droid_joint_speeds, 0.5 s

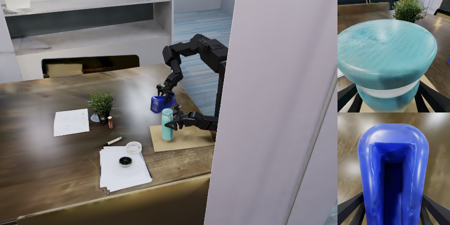R joints -31 57 87 -132 -54 -62 34, 281 -217 62, 52 13 -84, 28 -96 3, 72. L joints -8 -16 5 117 31 -29 -42, 374 163 158, 77 -55 -32, -57 -82 2, 69. Camera 879 1541 1228, -29 -77 -56, -94 35 0

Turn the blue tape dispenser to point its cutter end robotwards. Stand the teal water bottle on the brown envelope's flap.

[0.13, -0.27, -0.12, 0.02, 0.23, -0.64, 0.23, 0.69, -0.37, -0.01, 0.20, 0.14, -0.02, -0.02, 0.20, 0.72]
